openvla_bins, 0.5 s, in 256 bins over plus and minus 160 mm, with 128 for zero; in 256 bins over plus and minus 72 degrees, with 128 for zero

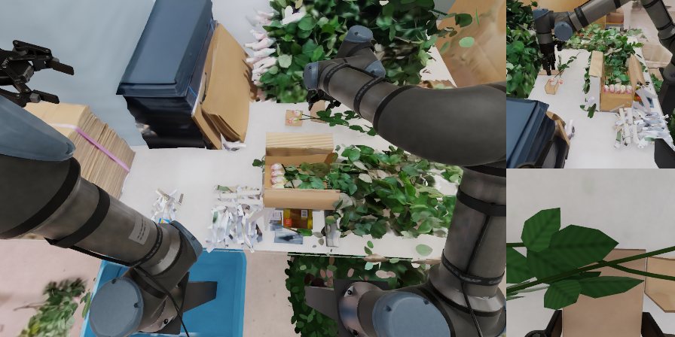R 276 -249 918, -15 50 85, -99 -13 -10, 74. L -407 -182 473, 88 19 44, 4 88 -47, 88. Camera 761, -3 -46 -89

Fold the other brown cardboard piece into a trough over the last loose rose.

128 142 146 132 136 123 152 128 128 128 128 128 128 255
